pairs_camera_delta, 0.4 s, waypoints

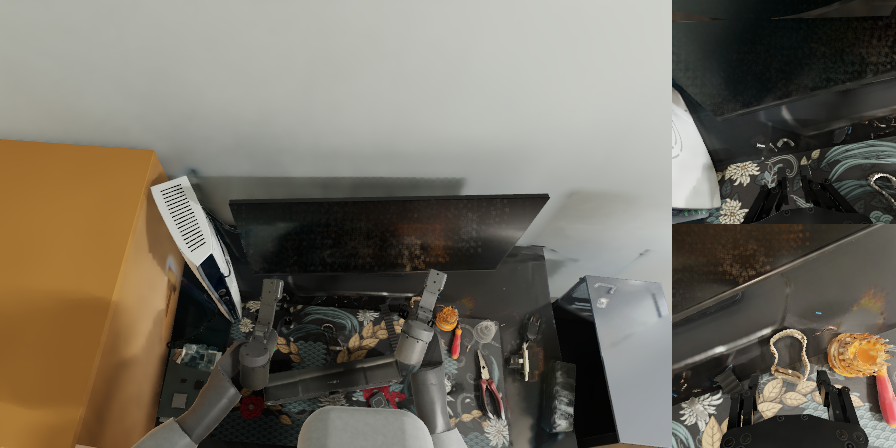R 205 221 1299, 18 -9 98, 93 32 -14, 57. L -141 201 1267, 10 -33 94, 99 14 -6, 14. Camera 1325, 2 -45 -89

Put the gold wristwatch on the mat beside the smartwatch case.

R: position x=+11 y=-1 z=+40 rotation rx=-0.1 ry=+0.1 rz=+0.0 grip=-1 | L: position x=+0 y=+0 z=+0 grip=-1
